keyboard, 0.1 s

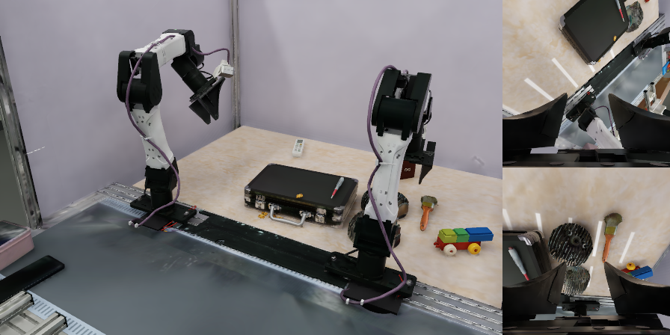R 439 547 1118, 17 92 36, 91 -1 -41, 81. L -116 413 1247, 65 75 -11, 36 -44 -82, 84. Camera 670, 0 42 91, 100 0 0

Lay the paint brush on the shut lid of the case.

R> d7 s4 x1 L> x1
